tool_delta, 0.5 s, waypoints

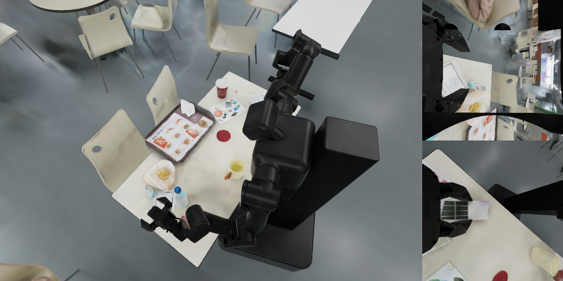R 416 1272 995, 0 89 -46, -100 0 -1, 57. L -298 1198 352, -67 59 45, 54 -2 84, 108. Camera 1312, 0 85 53, 100 0 0

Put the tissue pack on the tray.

R561654507505496466491
